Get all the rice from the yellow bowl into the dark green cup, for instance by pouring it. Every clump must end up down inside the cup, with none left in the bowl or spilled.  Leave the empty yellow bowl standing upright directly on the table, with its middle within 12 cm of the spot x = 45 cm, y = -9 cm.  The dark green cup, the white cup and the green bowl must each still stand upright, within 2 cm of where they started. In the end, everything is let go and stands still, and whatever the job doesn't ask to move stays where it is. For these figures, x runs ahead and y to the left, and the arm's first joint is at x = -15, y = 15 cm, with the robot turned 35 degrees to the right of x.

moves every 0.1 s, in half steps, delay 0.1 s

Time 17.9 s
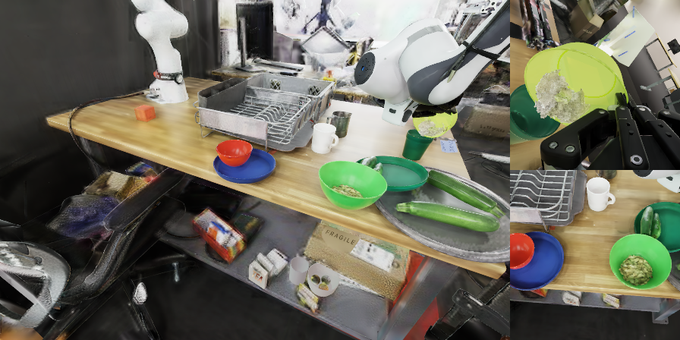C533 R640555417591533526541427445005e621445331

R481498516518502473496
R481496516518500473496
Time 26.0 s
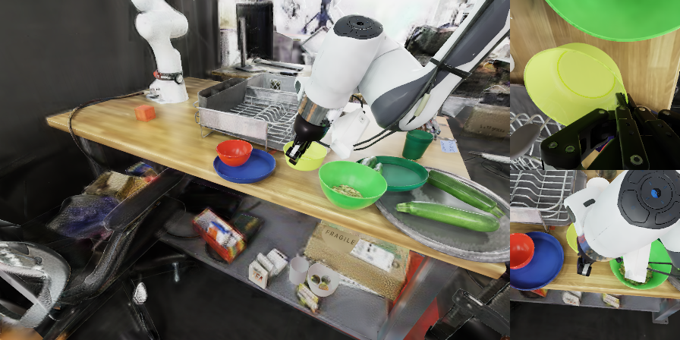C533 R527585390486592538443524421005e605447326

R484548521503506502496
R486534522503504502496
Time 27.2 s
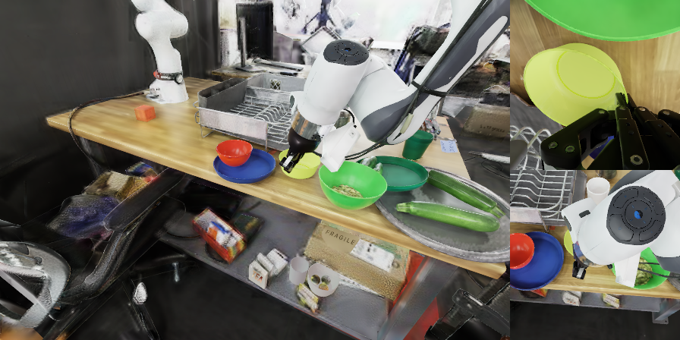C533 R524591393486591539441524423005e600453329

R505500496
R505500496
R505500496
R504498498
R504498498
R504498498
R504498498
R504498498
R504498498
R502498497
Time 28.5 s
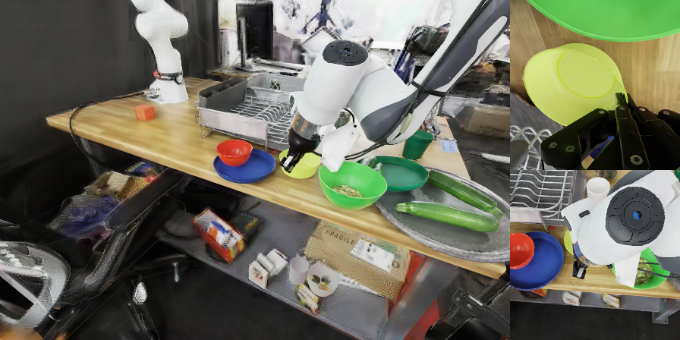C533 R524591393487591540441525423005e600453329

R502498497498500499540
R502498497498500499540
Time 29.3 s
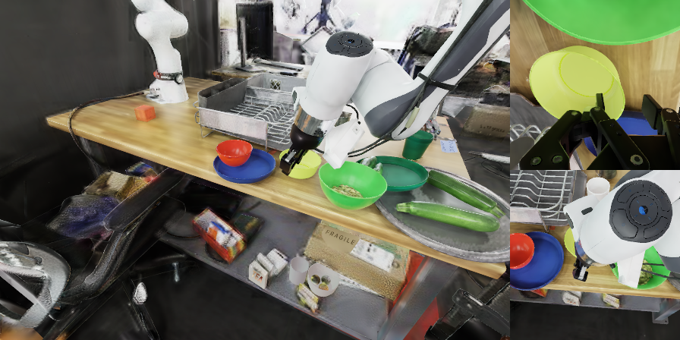C533 R526585391488591539438524425058e603447326

R557396497492534494532
R562402501492538494523
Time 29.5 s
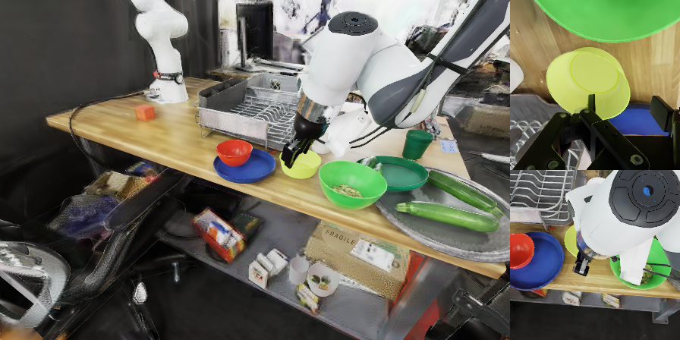C533 R530578391493592538431523431075e606442322

R567408510492540494514
R571412515491540496506
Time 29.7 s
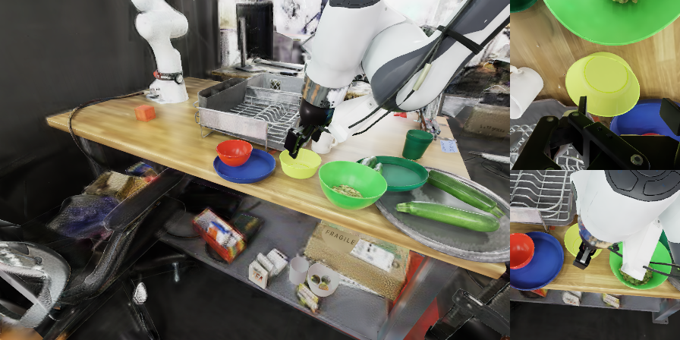C533 R535571392499593537424523440089e609438319

R577414527491540496500
R581414535491540496500
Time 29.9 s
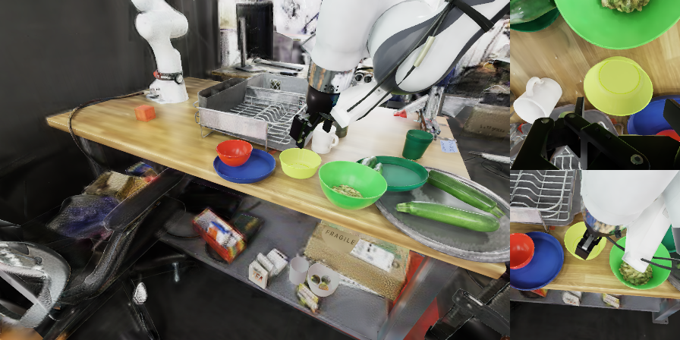C533 R539567393504594535419523447089e611435316

R584414545491538496500
R585414551491534498500
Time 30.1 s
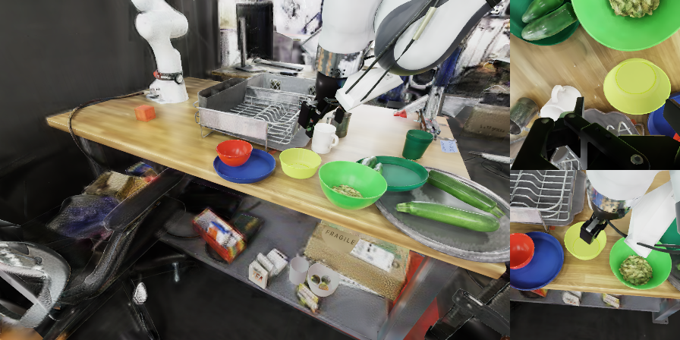C533 R548560396511594531412524459089e615432313

R573422552493522500500
R562432554496512502500
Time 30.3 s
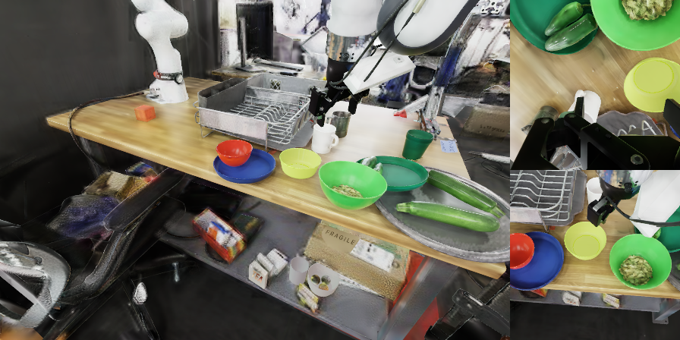C533 R555554399514595528409524466089e617430311

R533454539
R511472526
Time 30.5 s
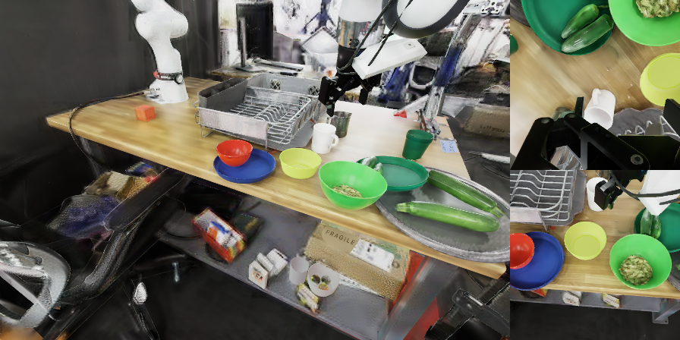C533 R560550402515595527408524469089e619429310

R494486515
R487490510
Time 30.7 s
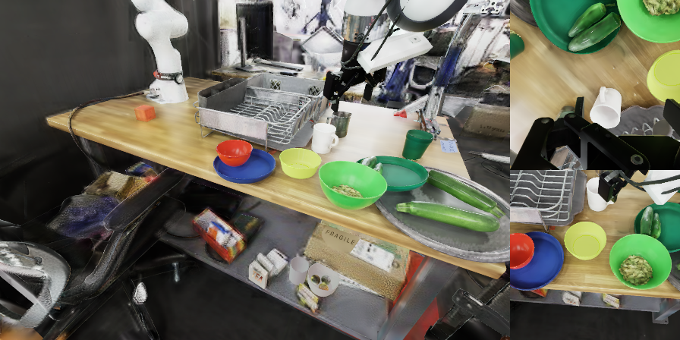C533 R561550403515595527408524469089e620428309

R486490512
R486490512
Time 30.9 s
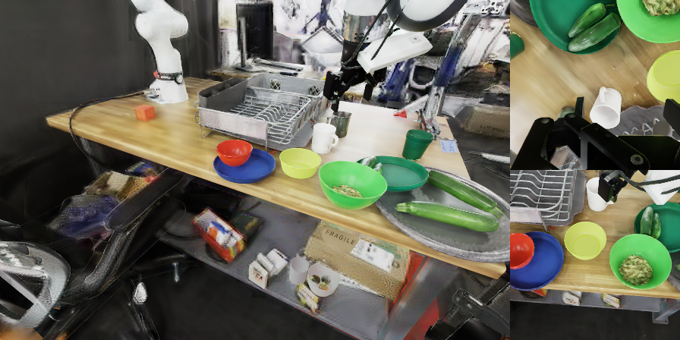C533 R561550403515595527408523469089e620428309

R488490513
R492492511
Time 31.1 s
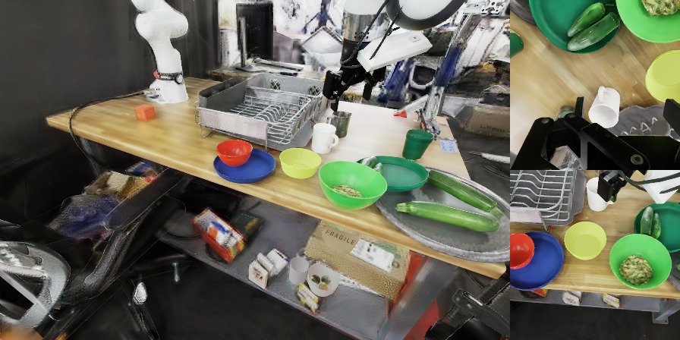C533 R560549403515595527408523468089e620428309

R494498508
R496502505
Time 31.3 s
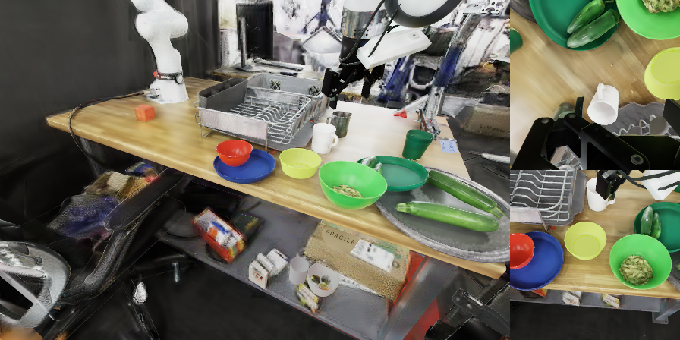C533 R560548404514595527408523467089e620428309

R498504503
R499504502
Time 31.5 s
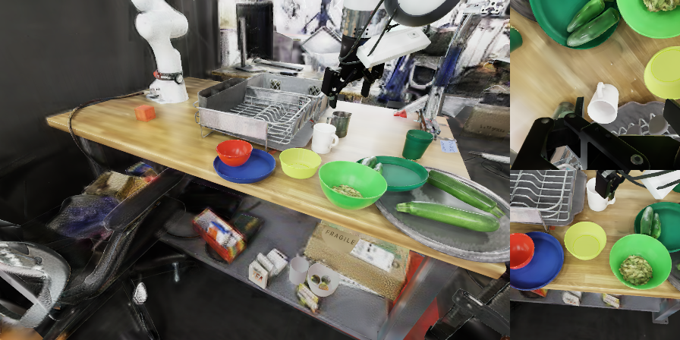C533 R560548404514595527408523467089e620428309

R499504502
R499504502
R499504502
R499504502
R499504502
hold
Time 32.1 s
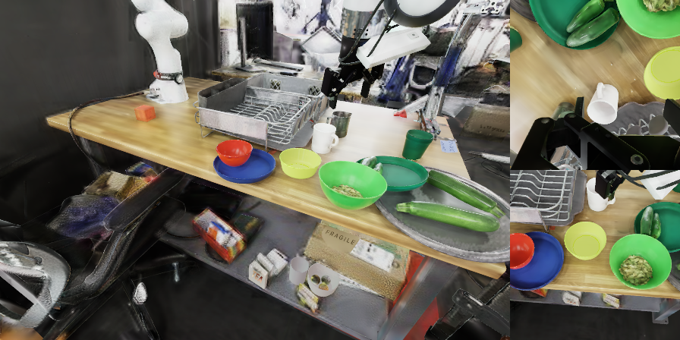C533 R560548404514595527408523467089e620428309

hold
hold
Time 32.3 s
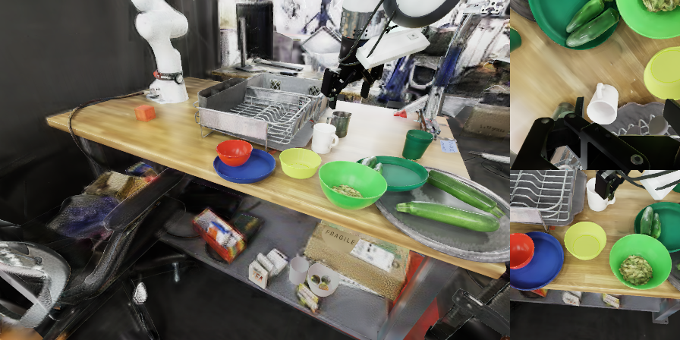C533 R560549404514595527408522467089e620428310

hold
hold
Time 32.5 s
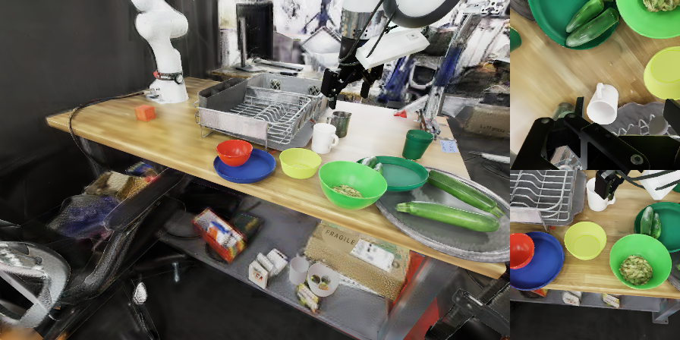C533 R560549404514595527408522467089e619428310

hold
hold
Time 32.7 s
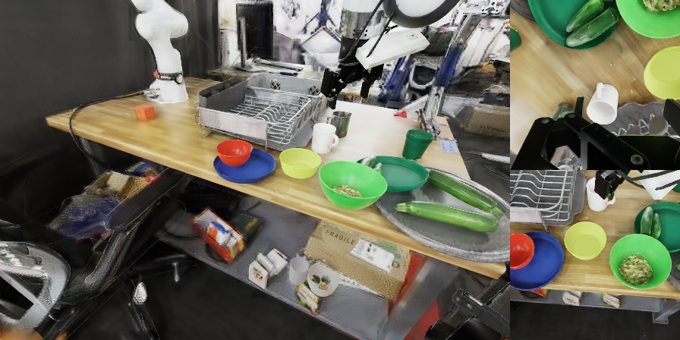C533 R560549404514595527408522467089e619428310

hold
hold
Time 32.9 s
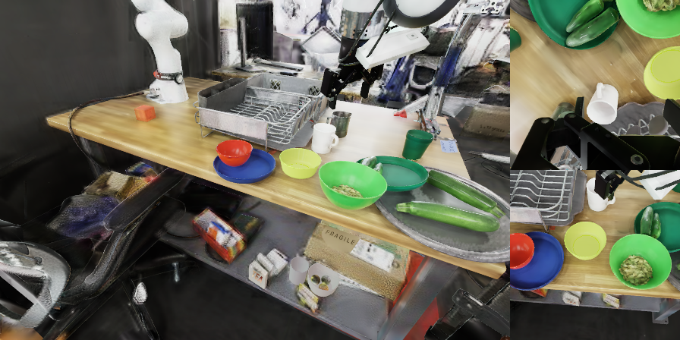C533 R560549404514595527408522467089e619428310

hold
hold
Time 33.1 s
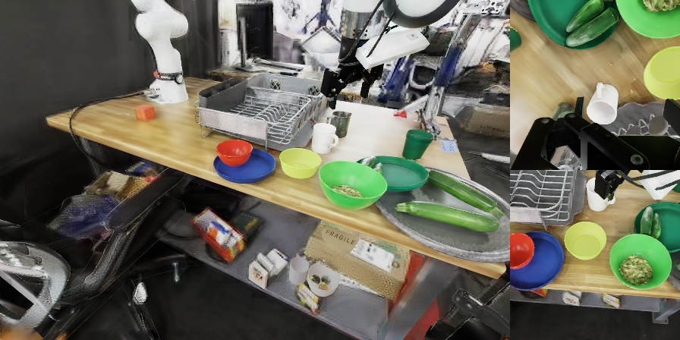C533 R560549404514595527408522467089e619428310

hold
hold
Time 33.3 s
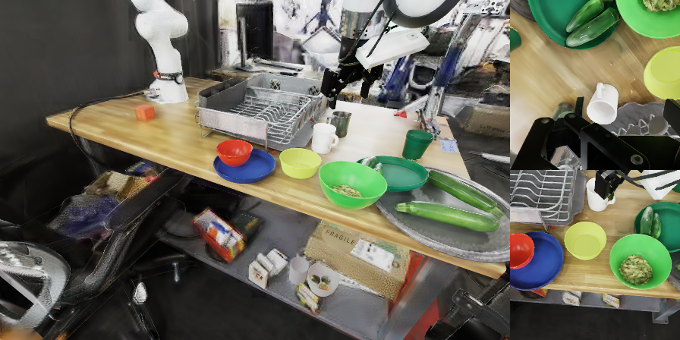C533 R560549404514595527408522467089e620428310

hold
hold
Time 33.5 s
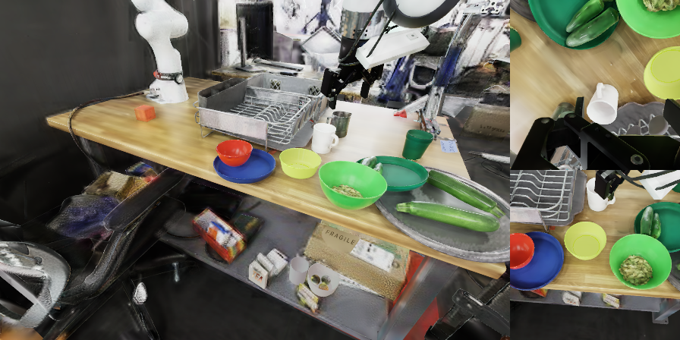C533 R560549404514595527408522467089e620428310

done
